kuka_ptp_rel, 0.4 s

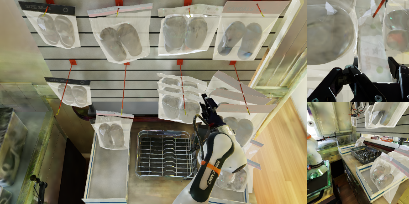R joints -10 -13 -18 -108 92 134 -9, 628 -210 659, 95 33 1, -1 -1 100, 53. Camera -16 2 1504, 59 2 -80, 3 -100 0

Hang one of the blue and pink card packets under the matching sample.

PTP_REL {A1 -0.01, A2 0.03, A3 0.02, A4 0.21, A5 -0.64, A6 0.00, A7 0.41}
GRIP(69.9)
